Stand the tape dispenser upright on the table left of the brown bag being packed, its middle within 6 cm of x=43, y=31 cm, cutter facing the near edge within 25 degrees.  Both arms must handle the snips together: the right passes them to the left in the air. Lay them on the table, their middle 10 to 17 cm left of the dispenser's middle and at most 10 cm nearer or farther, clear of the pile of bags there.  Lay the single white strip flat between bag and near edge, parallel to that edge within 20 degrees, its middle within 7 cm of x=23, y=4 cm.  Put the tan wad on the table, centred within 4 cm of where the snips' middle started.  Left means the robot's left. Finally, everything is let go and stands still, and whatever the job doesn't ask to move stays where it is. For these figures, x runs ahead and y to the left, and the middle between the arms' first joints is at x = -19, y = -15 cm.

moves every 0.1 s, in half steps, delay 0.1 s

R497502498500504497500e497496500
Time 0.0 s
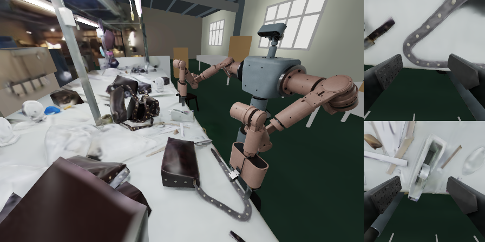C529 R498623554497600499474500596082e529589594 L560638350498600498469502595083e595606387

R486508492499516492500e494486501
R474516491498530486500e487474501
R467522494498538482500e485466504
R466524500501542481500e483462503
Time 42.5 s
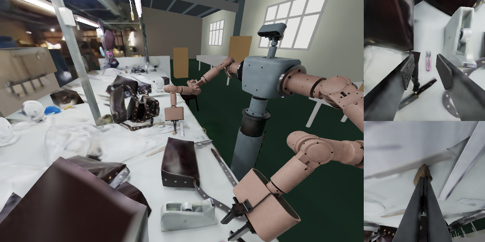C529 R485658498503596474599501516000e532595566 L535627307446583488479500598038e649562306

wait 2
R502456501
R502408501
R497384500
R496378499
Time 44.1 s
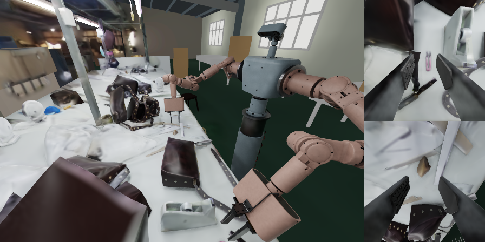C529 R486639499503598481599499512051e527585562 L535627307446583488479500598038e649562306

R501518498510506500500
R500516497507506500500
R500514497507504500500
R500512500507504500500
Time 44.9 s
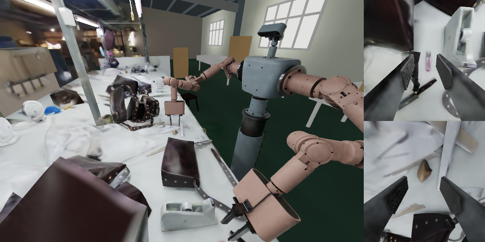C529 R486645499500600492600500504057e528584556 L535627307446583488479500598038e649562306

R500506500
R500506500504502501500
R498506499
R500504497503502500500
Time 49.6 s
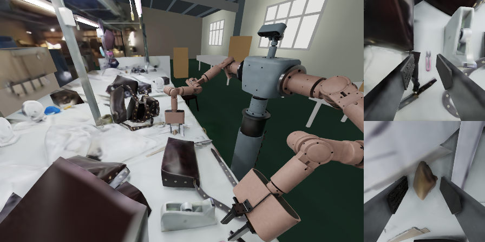C529 R485662497499600501600501498057e532586548 L535627307446583488479500598038e649562306

R500504500
R500504500
R500500500
hold
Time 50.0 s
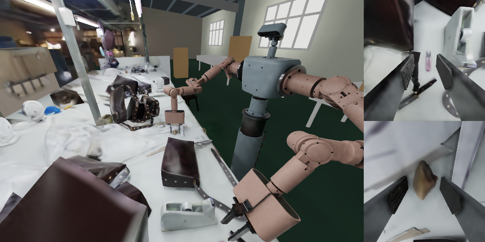C529 R485662497500600501600500498057e532586548 L535627307446583488479500598038e649562306

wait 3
R500498500
R500498500500500500460
R500500500500500500460
R500500500500500500466
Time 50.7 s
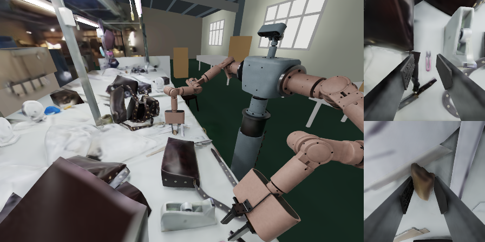C529 R485662497500600501600500498034e532586548 L535627307446583488479500598038e649562306

R500498500500500500470
R500500500500500500470
R500500500500500500470
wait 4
R500452500
R500404500
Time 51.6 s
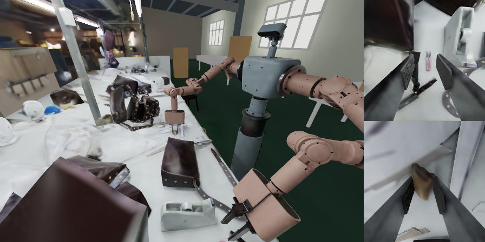C529 R486661498500600501600500498032e532586548 L535627307446583488479500598038e649562306

R513406509
R533428523
R541442532
R543444533
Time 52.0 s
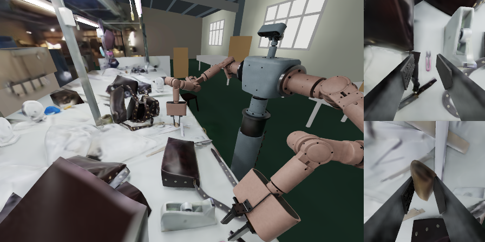C529 R490643499499600500600501498032e530584551 L535627307446583488479500598038e649562306

R525468520
R504492508
hold
hold
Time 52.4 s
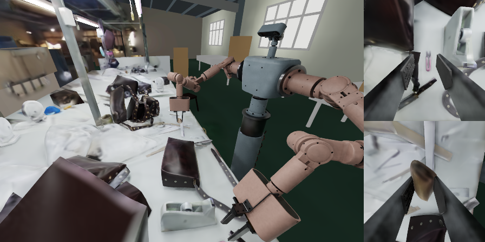C529 R495638503499600501600501498032e529585556 L535627307446583488479500598038e649562306

hold
R497502505e498500506
R484508523500502503490e494502525
R470518550498504506490e490506556
R457526578499506509490e489508585
R454532602499508509490e490506608
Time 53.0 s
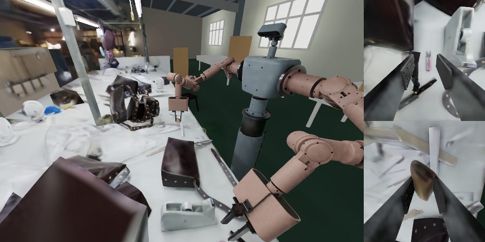C529 R492639507498600500600502497032e528586560 L535627307446583488479500598038e649562306

R458536622501510508490e496502627
R464538641501510508490e504494643
R480536653501510506490e515486655
R499536664503512502490e527476659
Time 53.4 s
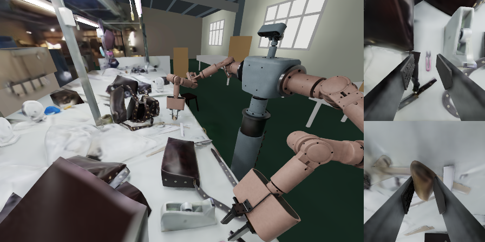C529 R483647534491600499599509490031e528585589 L535627307446584488479500598038e649562306

R518532665503512500490e540466658
R536528663502512497490e552456652
R552522655502514494490e561448642
R564514641500514493490e566442625
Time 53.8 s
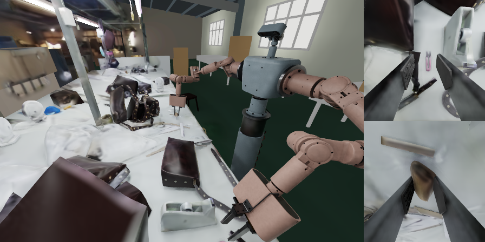C529 R487654565492600501598508482032e536578619 L535627307446584488479500598038e649562306

R570508626500514493490e569442607
R571504607501514491490e564444587
R563502584501514491490e554450565
R548498561499510494490e542462547
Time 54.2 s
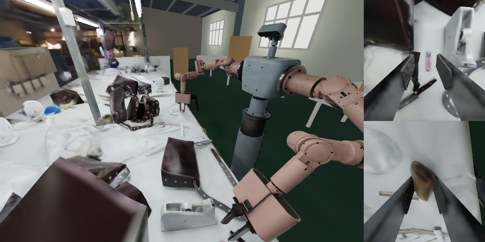C529 R500655586497600501596503474032e547569639 L535627307446584488479500598038e649562306

R529498535500506497490e529478528
R513500516e512490511
R503498507
hold
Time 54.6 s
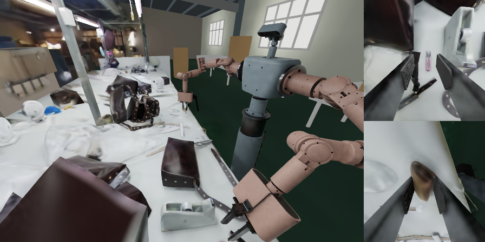C529 R506655595500600501595501468032e553563645 L535627307446584488479500598038e649562306

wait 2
R500514500e500504497
R500538500e498514496
R500542500e499516494
R503524500e500510497
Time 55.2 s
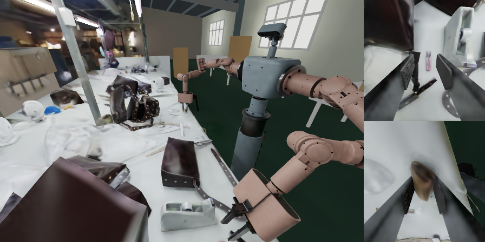C529 R507659594499600500595501468032e553564645 L535627307446584488479500598038e649562306

R502506501
hold
hold
hold
R498500499500500500522
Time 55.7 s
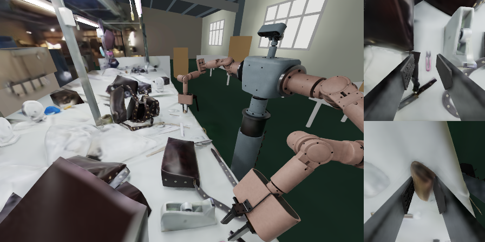C529 R507661594500600500595500468032e553565645 L535627307446584488479500598038e649562306

R500500500500500500522
R500500500500500500514
hold
hold
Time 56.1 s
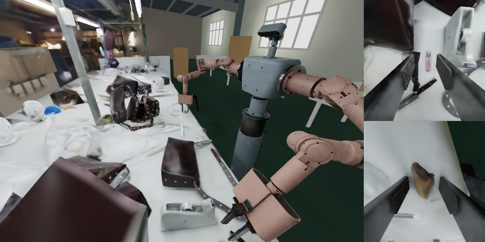C529 R507661594500600500595500468052e553565645 L535627307446584488479500598038e649562306

hold
R500452500
R500404500
R496382499499500502490
R496380499499500502490
R496428499499500502496
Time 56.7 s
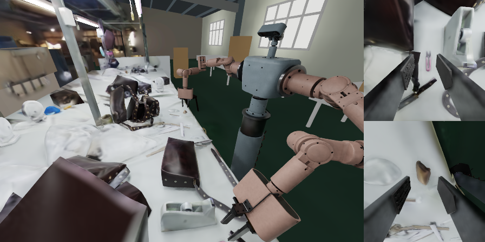C529 R507644594500600500595500469046e553560646 L535627307446584488479500598038e649562306

R496476499
R499498502
hold
R493508478496496499500e491508491
R477526415483486500500e471528472
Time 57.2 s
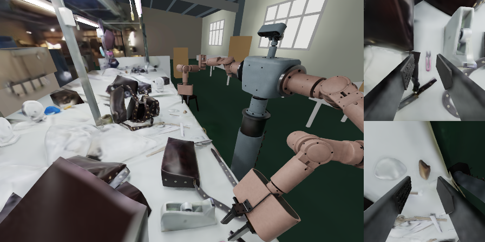C529 R506637594500600500595500469045e552559645 L535627307446584488479500598038e649562306

R462546336466476503500e449554447
R461556271453470504500e439574423
R472554235447468506500e439586406
R487542228447470506500e449588395
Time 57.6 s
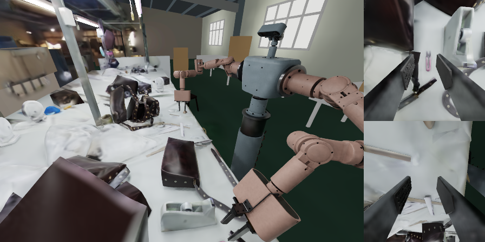C529 R499646558499597474599498487045e543569634 L535627307446584488479500598038e649562306

R500528250450476504500e462582397
R507516299460484504500e475566414
R510508375476492503500e488540445
R509504450490496500500e495516477
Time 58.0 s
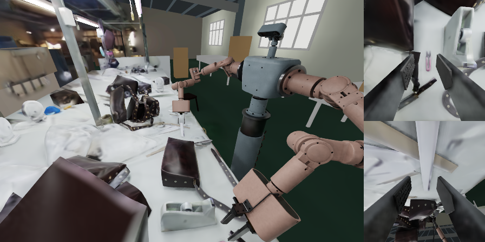C529 R498651512501583445600501503045e536583617 L535627307446584488479500598038e649562306

R503500490
hold
hold
hold
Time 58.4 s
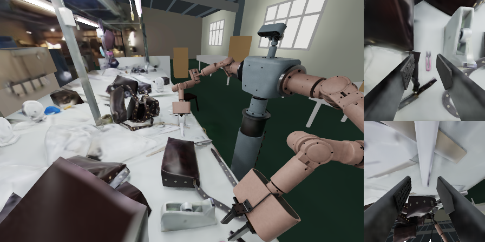C529 R498651508501582442600501504045e535585614 L535627307446584488479500598038e649562306

R501516488e498508486
R506544460500498500500e495522465
R511550454e494524459
R510526473e497514476
R503506492
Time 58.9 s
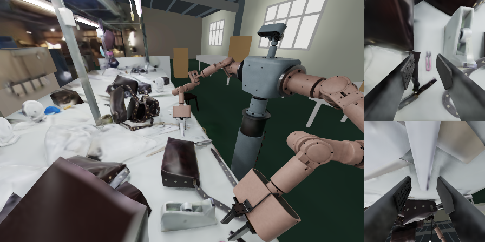C529 R500658502503582442600500505045e535588609 L535627307446584488479500598038e649562306

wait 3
R499502502
R500504500
hold
R500504500
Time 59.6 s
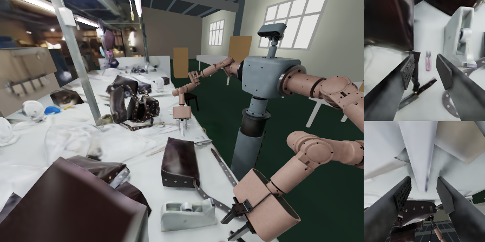C529 R501659502503582443600500505045e535588609 L535627307446584488479500598038e649562306

hold
R500504500
hold
R500504500
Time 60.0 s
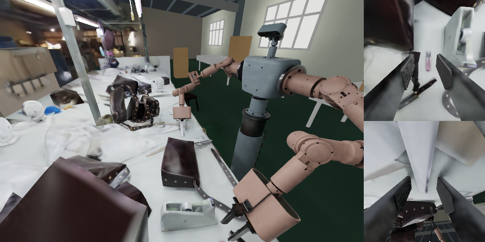C529 R500659502503582443600500505045e535589609 L535627307446584488479500598038e649562306

hold
R499504502
hold
R500504500
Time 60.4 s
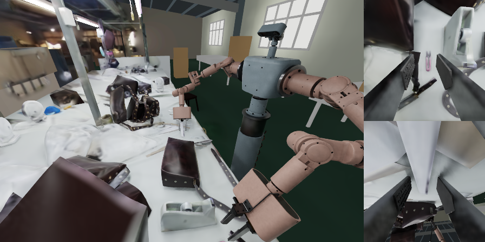C529 R500660502503582443600500505045e535589609 L535627307446584488479500598038e649562306

hold
hold
hold
R500498500
R502496501
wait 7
R500500500500500500460
R499500502500500500460
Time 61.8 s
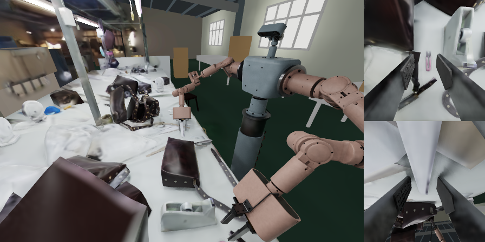C529 R500660502503582443600500505035e535589609 L535627307446584488479500598038e649562306

R500500500500500500477
R500500500500500500477
R500500500500500500477
R500452500
R500404500
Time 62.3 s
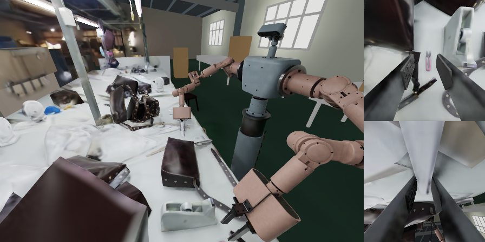C529 R501659502503582443600500505024e535588609 L535627307446584488479500598038e649562306

R494378501
R494378501
R496378499
R496378499
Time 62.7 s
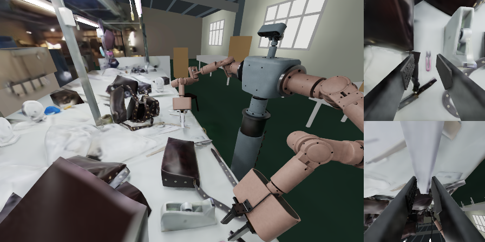C529 R500637502503582443600500504024e531578611 L535627307446584488479500598038e649562306

R496428499
R498476499
hold
hold
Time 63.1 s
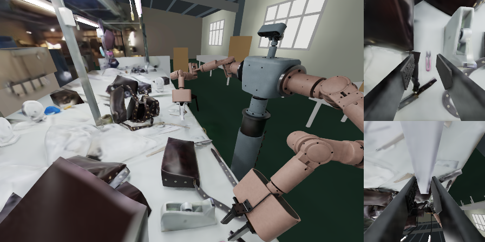C529 R500623502502581442600501505024e528572610 L535627307446584488479500598038e649562306

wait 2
R499500492e496502492
R500502466498498499490e489506470
R503504433e483510444
R512502396497496498490e476514412
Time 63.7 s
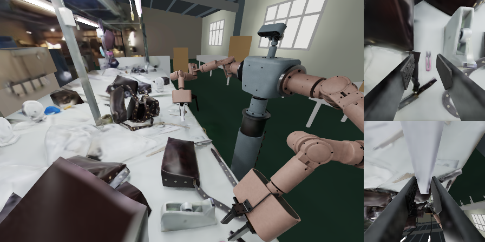C529 R500624500503582442600500505024e528572609 L535627307446584488479500598038e649562306

R523502367495492497490e477514388
R535500346495490497490e479512367
R554498330497490498490e489506350
R572496323498490499490e500500341
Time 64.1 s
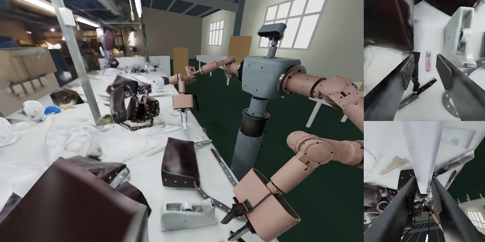C529 R505625471507580441600498510024e523575583 L535627307446584488479500598038e649562306

R589492323500486500490e514494336
R603490330500486500490e528486339
R614490343502486501490e539482348
R617488362502486504490e548478363
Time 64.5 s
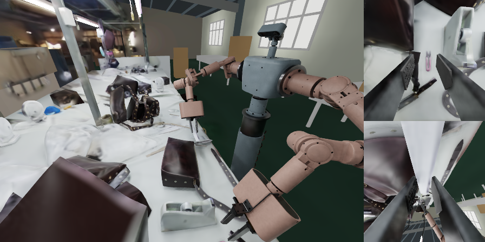C529 R522624437512581442599497517024e526574552 L535627307446584488479500598038e649562306

R612488383502488504490e550478384
R598490407502490504490e549478407
R575492436502492504490e539482432
R547494462e525490461
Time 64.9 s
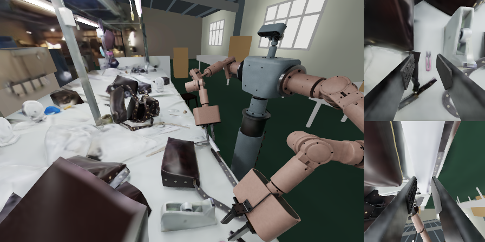C529 R543622415514582444597499524024e535570530 L535627307446584488479500598038e649562306

R520496485e510496485
R505498496
hold
hold
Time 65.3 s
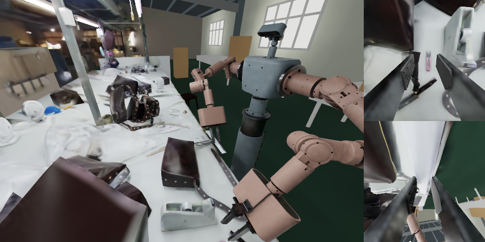C529 R548622412515582445597500526024e538569526 L535627307446584488479500598038e649562306

hold
R493544495e509526501
R488644489498500499490e533582501
R500728500e557620506
R517706514e554602507
R518600513e529548504
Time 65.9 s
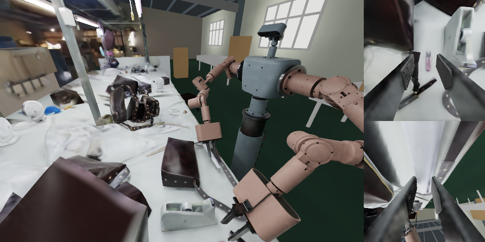C529 R544646410514581443597502526024e544582526 L535627307446584488479500598038e649562306

R510524503
R503500500
hold
hold
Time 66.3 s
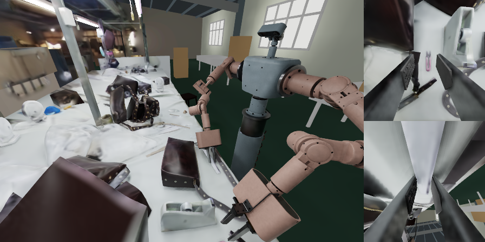C529 R546660413514582445597500525024e547588527 L535627307446584488479500598038e649562306

hold
hold
R500500500502500501518
R500500500502500501518
R501500498500500500510
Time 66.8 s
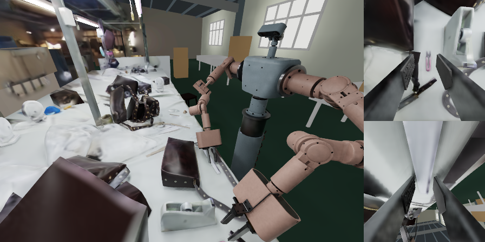C529 R546660412514582445597500525036e547588527 L535627307446584488479500598038e649562306

hold
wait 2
R500452500
R500404500
R494380498
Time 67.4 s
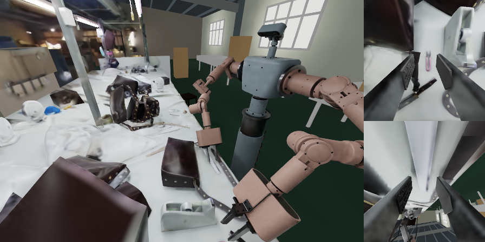C529 R546657413514583446597500524042e546587527 L535627307446584488479500598038e649562306

R496380499
R496428499
R497478498
hold
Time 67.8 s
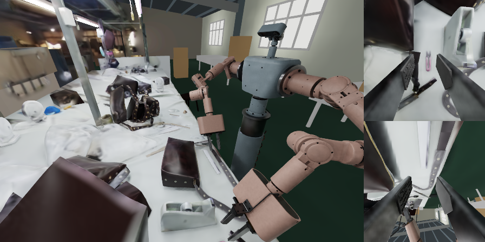C529 R547634411514581444597501525042e541577527 L535627307446584488479500598038e649562306

hold
hold
hold
hold
